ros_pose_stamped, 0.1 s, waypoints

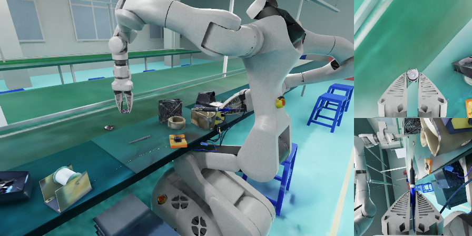R 94 42 160, 28 95 -16, -24 -9 -97, 15. L 582 230 81, 4 -1 -100, -77 -64 -2, 39. Camera -287 745 462, 62 -67 -40, -73 -69 1
right_pose: {position: {x: 0.0944, y: 0.0417, z: 0.1602}, orientation: {x: -0.739, y: 0.185, z: -0.028, w: 0.647}}
right_gripper: {position: 0.0145}
left_pose: {position: {x: 0.5815, y: 0.2303, z: 0.0812}, orientation: {x: -0.904, y: 0.427, z: -0.019, w: 0.004}}
left_gripper: {position: 0.0390}

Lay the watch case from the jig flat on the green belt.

right_pose: {position: {x: 0.0943, y: 0.0420, z: 0.1601}, orientation: {x: -0.738, y: 0.185, z: -0.028, w: 0.648}}
right_gripper: {position: 0.0000}
left_pose: {position: {x: 0.5881, y: 0.2371, z: 0.0807}, orientation: {x: -0.911, y: 0.413, z: -0.011, w: 0.005}}
left_gripper: {position: 0.0327}
